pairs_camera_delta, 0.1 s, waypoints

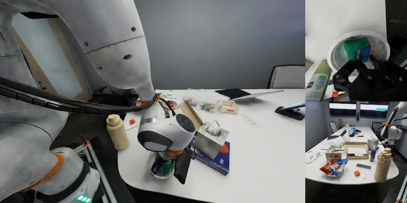R 21 332 475, -23 79 57, -55 38 -75, 35. Camera 570, -4 -85 -53

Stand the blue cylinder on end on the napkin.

position x=+3 y=+5 z=+1 rotation rx=-0.1 ry=-0.8 rz=-0.4 grip=-35
